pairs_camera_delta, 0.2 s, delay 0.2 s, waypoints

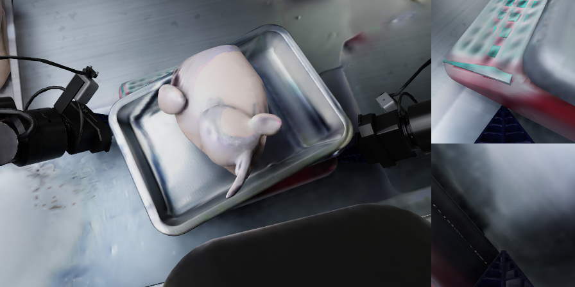R 229 27 772, -73 24 64, 63 61 48, 0. L -182 -47 792, 63 -22 75, 70 59 -41, 0. Camera 767, 0 -30 -95

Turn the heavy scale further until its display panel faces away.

R: position x=-10 y=+12 z=-10 rotation rx=-0.4 ry=-2.0 rz=-1.0 | L: position x=+20 y=-15 z=-8 rotation rx=+0.8 ry=+2.6 rz=+0.2
